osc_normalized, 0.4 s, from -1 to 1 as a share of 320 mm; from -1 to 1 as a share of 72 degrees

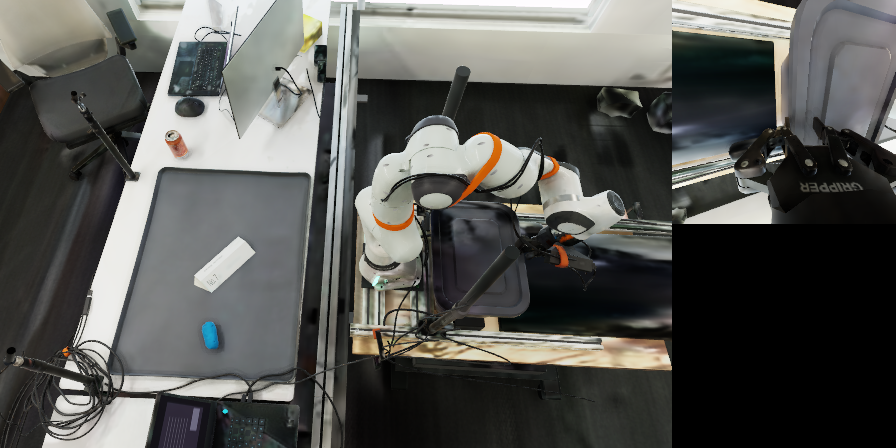R 433 -20 222, -30 -2 -95, -95 1 30, 46. Camera -118 -581 1463, -3 46 -89, 100 6 0

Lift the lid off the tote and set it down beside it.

[-0.001, 0.000, -0.001, 0.005, 0.003, 0.000, 0.87]
